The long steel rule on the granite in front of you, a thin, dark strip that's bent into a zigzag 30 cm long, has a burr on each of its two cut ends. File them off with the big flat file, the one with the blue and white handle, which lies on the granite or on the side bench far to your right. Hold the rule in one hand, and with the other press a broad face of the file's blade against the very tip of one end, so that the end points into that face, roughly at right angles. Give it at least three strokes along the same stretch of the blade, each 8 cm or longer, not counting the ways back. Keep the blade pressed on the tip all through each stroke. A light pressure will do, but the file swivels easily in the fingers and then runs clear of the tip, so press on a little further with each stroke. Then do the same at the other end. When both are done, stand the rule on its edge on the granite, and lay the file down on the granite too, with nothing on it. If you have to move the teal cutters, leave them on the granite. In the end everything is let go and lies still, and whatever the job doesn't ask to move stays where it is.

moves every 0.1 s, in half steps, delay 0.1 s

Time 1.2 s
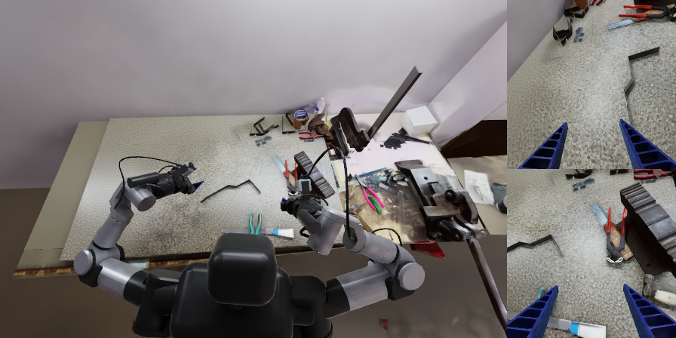C561 R541715332485574566599510510080e607682267 L446725364559560554550525417063e374707277

R439516470476500499495 L546482512496530522492
R440516468476500499493e453470562 L547482513494530521489
R441518466473502500495e452462552 L546484512493530523492
R442518469474502498493 L546482512494528521488
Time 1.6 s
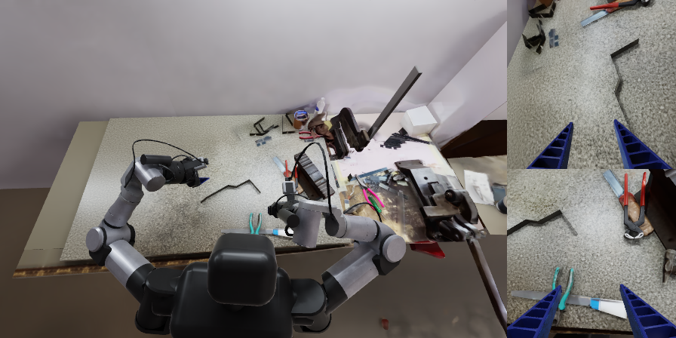C561 R529719324487585551599511507071e597678283 L455723366558573537525527407050e383700293

R442520469474502498495 L546482510494528521492
R467510481485502499500e472474520 L528488507496516513500
R472508484487502500495e480468508 L523488507496514512492
R469510482485502499495 L523492507497518514492
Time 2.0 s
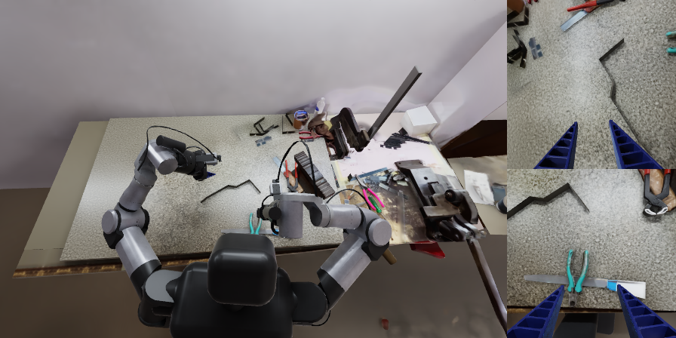C561 R519722319488592537599512503064e587674292 L462720367552582524504525403037e396693305

R463512479485502499500 L530488506496518512500
R481506488491502500500 L515494505496510507500e523468512
R485506490494500499500e493472496 L513496504498508508493e516466508
R483506489491500500500e491466496 L509496504500508509493
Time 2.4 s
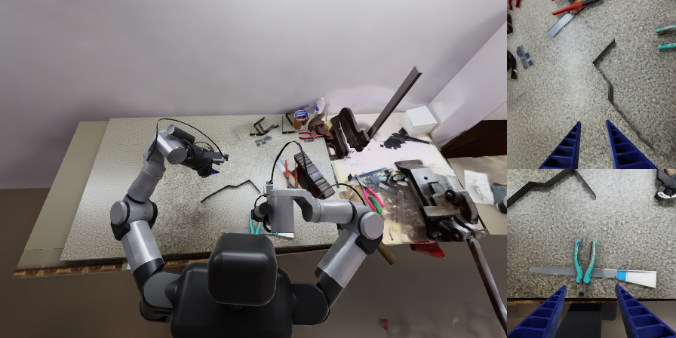C561 R514724315488595530599512502061e583672295 L467719368549585518494524403031e403688309

R486504493494502499500 L514494503498508508500
R487504494494502499500 L510496503497506505500
R486504493494500499500 L510496503498506504500
R487504494496502500500e492482498 L508498502498506504500
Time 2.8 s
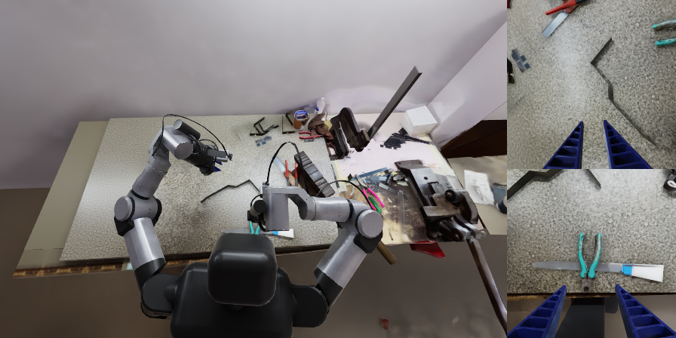C561 R511725314489596525599512501061e581668295 L469718369546588514487522403026e407684311

R490504493496502500500e494478495 L508498502497506505500e514474503
R491502496496502500500 L508498502499506506500e513470502
R493502496 L502496505
R496500498
